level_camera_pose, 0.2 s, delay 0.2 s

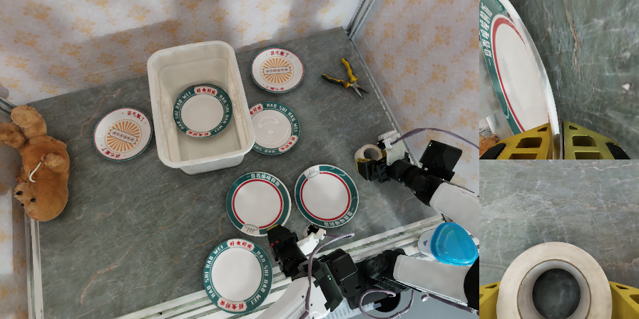R 388 726 238, -32 72 62, 90 2 44, 66. L 91 725 27, -35 67 65, 28 74 -61, 6. Camera 753, 0 95 30, 100 0 0
R597682309468572562590502544066 L523681257465567565528574439006

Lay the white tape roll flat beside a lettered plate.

R596679309468572562590502544025 L521674256462560571525580446000
